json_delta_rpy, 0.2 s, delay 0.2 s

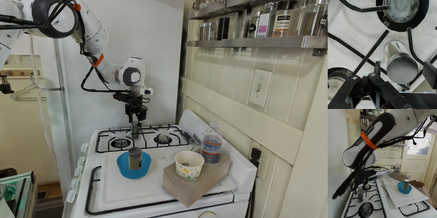R 559 343 89, -3 0 -100, -41 91 1, 65. Camera 254 -556 501, 44 84 -32, 89 -46 5

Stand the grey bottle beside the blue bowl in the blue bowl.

{"arm": {"position": {"x": -0.2, "y": 0.0, "z": 0.7}, "rotation": {"roll": 0.1, "pitch": -0.1, "yaw": -0.1}, "grip": 0.75}}
